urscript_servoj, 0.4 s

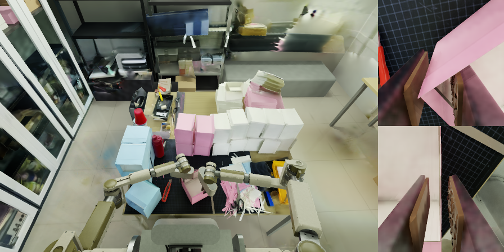R joints -20 73 -95 -107 -83 -39, 415 -104 129, -3 6 -100, -89 -46 0, 14. L joints 21 93 -62 -71 81 -58, 503 36 82, 0 0 -100, -15 -99 0, 16. Camera -59 -9 1301, 65 0 -76, 0 -100 0
servoj([-0.3429, 1.2720, -1.6524, -1.8652, -1.4502, -0.6879]) # right
rq_move(213) # right
servoj([0.3731, 1.6194, -1.0827, -1.2306, 1.4092, -1.0111]) # left
rq_move(206) # left

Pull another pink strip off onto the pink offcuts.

servoj([-0.3270, 1.2824, -1.6433, -1.8503, -1.4535, -0.6880]) # right
rq_move(255) # right
servoj([0.3731, 1.6195, -1.0833, -1.2314, 1.4092, -1.0090]) # left
rq_move(216) # left
